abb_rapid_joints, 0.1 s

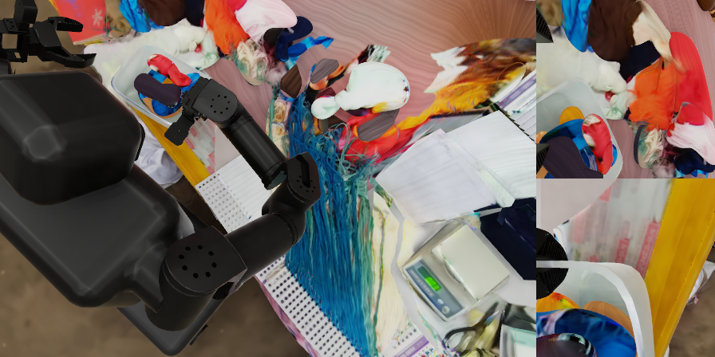R joints -54 -11 84 -91 51 -16 67, 333 156 87, 13 33 -94, -12 94 31, 3. L joints 38 10 58 -140 6 42 -69, 260 444 231, 75 -29 -60, -38 -93 -2, 94. Camera 98 -312 1116, 19 16 -97, 64 -76 0
T_ROB_R: MoveAbsJ [-54.2,-11.4,83.6,-91.4,50.8,-16.0,67.3], vmax, fine, tool0;
T_ROB_R: g_MoveTo 3.3;
T_ROB_L: MoveAbsJ [38.1,10.4,58.2,-140.2,6.0,41.7,-68.9], vmax, fine, tool0;
T_ROB_L: g_MoveTo 94.4;

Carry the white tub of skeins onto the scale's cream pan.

T_ROB_R: MoveAbsJ [-54.2,-11.5,83.4,-91.7,50.7,-15.9,67.1], vmax, fine, tool0;
T_ROB_R: g_MoveTo 0.0;
